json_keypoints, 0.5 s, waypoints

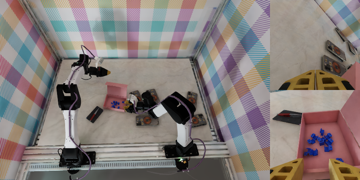R 307 17 55, 27 90 -35, 95 -30 -3, 29. L 529 120 135, 9 -94 -34, -69 -31 66, 0. Camera -123 7 965, 51 -6 -86, -8 -100 2
{"right": {"points": [274.6, -90.9, 96.9, 284.1, 23.9, 55.5, 330.4, 9.3, 53.9]}, "left": {"points": [518.2, 232.6, 175.6, 522.6, 117.3, 141.4, 536.3, 123.4, 128.2]}}

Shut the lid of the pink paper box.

{"right": {"points": [273.6, -86.7, 85.7, 289.0, 28.3, 46.8, 334.0, 12.3, 46.5]}, "left": {"points": [510.0, 208.4, 152.6, 509.3, 92.5, 120.1, 521.7, 98.2, 105.5]}}
